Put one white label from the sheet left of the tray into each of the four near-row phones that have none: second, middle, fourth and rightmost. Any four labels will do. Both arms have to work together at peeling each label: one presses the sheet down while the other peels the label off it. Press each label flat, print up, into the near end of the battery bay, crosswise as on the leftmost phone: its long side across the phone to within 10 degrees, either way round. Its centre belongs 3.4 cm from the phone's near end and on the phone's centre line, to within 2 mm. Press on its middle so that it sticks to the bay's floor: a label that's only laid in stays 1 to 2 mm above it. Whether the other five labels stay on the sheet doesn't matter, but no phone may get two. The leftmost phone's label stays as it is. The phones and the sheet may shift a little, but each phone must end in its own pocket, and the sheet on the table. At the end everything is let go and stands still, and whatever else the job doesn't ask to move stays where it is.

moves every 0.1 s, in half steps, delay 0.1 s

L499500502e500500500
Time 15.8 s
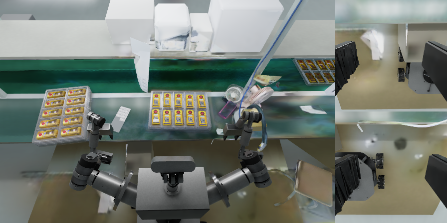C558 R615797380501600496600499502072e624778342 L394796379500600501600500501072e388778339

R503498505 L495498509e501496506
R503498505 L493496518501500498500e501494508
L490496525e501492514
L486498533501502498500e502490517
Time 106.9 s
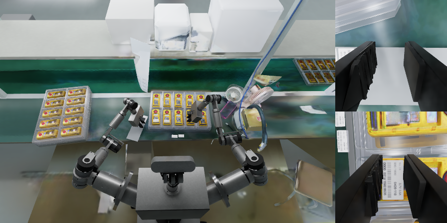C558 R544806423466594502505500600022e593764362 L454819417525597493472500404030e405762360

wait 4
R499502502
R500504500
R500506500
R500506500
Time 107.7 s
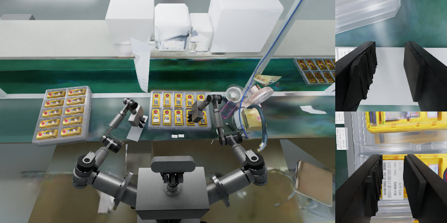C558 R545807423466594502505500600022e593764362 L454819417525597493472500404030e405762360

R500504500
R500506500
R500506500
R500504500
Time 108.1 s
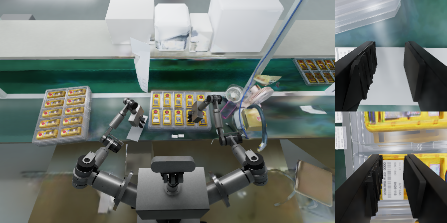C558 R545808423466594502505500600022e593764361 L454819417525597493472500404030e405762360

R500504500
R500506500
R500506500
R500506500
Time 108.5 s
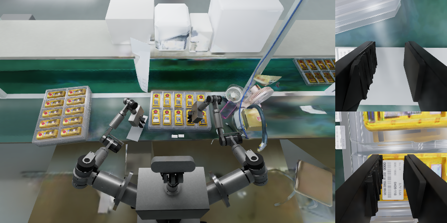C558 R545809423466594502505500600022e594765361 L454819417525597493472500404030e405762360

R500506500
R500504500
hold
hold
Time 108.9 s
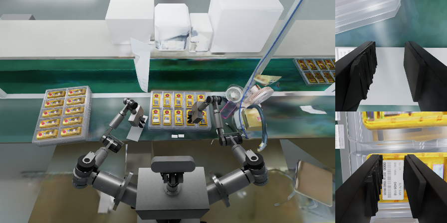C558 R545810423466594502505500600022e594765361 L454819417525597493472500404030e405762360

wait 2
R500502500502500501514
R500500500502500501505
R501502498500500500495
hold
